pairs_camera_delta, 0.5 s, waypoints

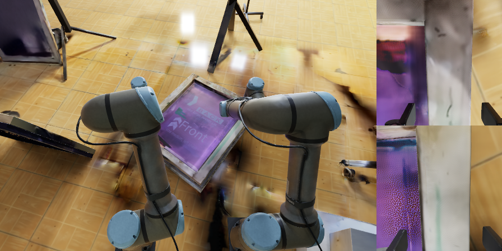R 318 -30 1327, 2 53 85, 79 51 -34, 85. L -226 -39 1349, 2 54 84, -79 -51 35, 79. Camera 1224, -2 -53 -85

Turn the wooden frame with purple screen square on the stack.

R: position x=+0 y=-6 z=-10 rotation rx=-0.5 ry=+0.0 rz=+0.0 grip=+3 | L: position x=+0 y=-7 z=-11 grip=+8
